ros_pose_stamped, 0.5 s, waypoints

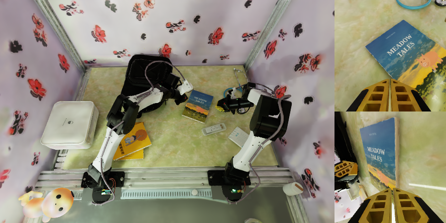R 379 -300 57, 28 68 -68, -27 -62 -73, 0. L 446 -122 55, 28 -68 -68, -92 -39 2, 0. Camera -116 0 846, 51 -1 -86, -1 -100 0
right_pose: {position: {x: 0.3785, y: -0.2999, z: 0.0567}, orientation: {x: -0.898, y: 0.184, z: -0.075, w: 0.392}}
right_gripper: {position: 0.0000}
left_pose: {position: {x: 0.4459, y: -0.1224, z: 0.0550}, orientation: {x: 0.765, y: -0.504, z: 0.330, w: 0.228}}
left_gripper: {position: 0.0000}

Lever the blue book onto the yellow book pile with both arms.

right_pose: {position: {x: 0.3827, y: -0.2884, z: 0.0291}, orientation: {x: -0.899, y: 0.182, z: -0.074, w: 0.390}}
left_pose: {position: {x: 0.4458, y: -0.1191, z: 0.0269}, orientation: {x: 0.758, y: -0.514, z: 0.326, w: 0.232}}
